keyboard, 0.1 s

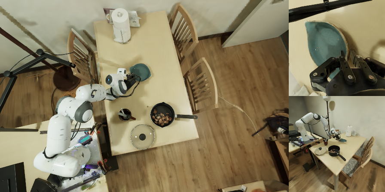R -94 1343 483, 46 83 33, -65 56 -51, 24. Camera 1368, 1 97 23, 100 -1 0

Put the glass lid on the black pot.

> a4 r10 s3 x1
